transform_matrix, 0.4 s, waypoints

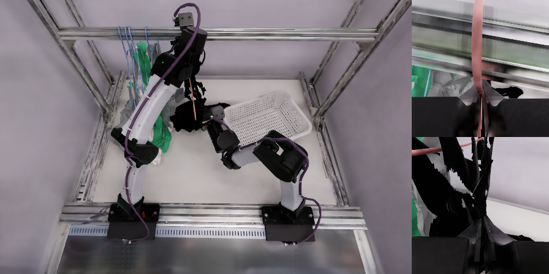R 379 30 219, 89 38 27, 39 -92 1, 4. L 464 92 415, 92 17 -34, 19 -98 2, 4. Camera -178 4 957, 50 2 -87, 2 -100 -1
right matrix: -0.256 0.388 0.886 0.379 -0.098 -0.922 0.376 0.030 0.962 0.009 0.274 0.219; gripper: 0.004
left matrix: 0.331 0.188 0.925 0.464 0.084 -0.982 0.169 0.092 0.940 0.022 -0.341 0.415; gripper: 0.004

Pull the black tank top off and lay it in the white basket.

right matrix: -0.249 0.385 0.889 0.380 -0.091 -0.923 0.374 0.030 0.964 0.012 0.265 0.216; gripper: 0.000
left matrix: 0.329 0.179 0.927 0.466 0.089 -0.983 0.158 0.090 0.940 0.031 -0.339 0.415; gripper: 0.000
